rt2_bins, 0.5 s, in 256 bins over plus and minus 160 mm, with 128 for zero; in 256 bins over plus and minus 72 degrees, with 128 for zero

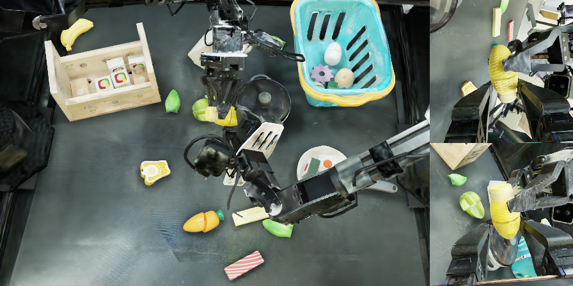R 34 -17 137, 87 36 -33, 47 -41 78, 35. L 36 12 152, -80 -8 -59, -55 -30 78, 32. Camera -298 15 826, 37 0 -93, 4 -100 2

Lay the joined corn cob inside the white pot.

0 128 128 128 128 128 128 255 128 128 128 128 128 129 49
